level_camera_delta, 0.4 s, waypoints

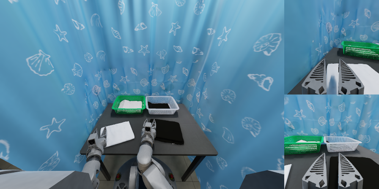R 71 556 496, 19 22 96, 98 -6 -18, 52. L -327 568 422, -29 22 93, 95 -2 30, 53. Base. Camera 656, 0 50 86, 100 0 0

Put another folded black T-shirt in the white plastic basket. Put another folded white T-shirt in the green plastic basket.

R493522464501502497501 L492521450502494499501 B500500500
